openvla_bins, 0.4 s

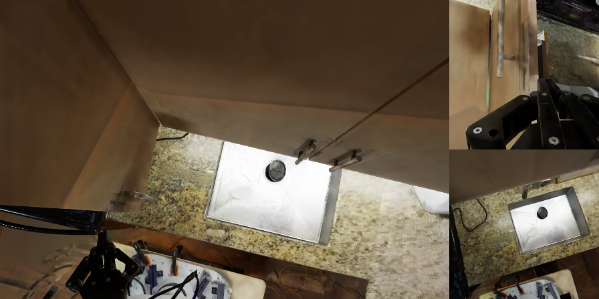R -226 171 725, -22 -73 65, -97 25 -4, 0. Camera 1761, 0 -18 -98

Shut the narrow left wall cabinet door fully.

153 106 124 139 120 104 0
